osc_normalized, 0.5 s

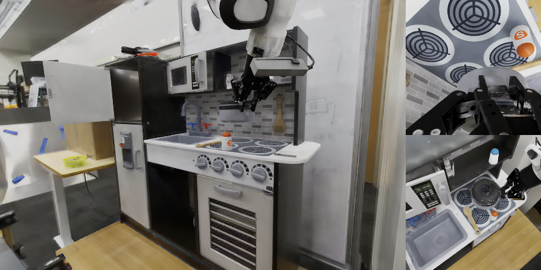R 709 -230 136, 36 39 -85, -72 69 0, 34. Camera 109 -468 146, 82 56 -15, 56 -83 -3

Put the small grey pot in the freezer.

[-0.264, 0.211, 0.108, -0.006, -0.003, -0.563, 1.00]
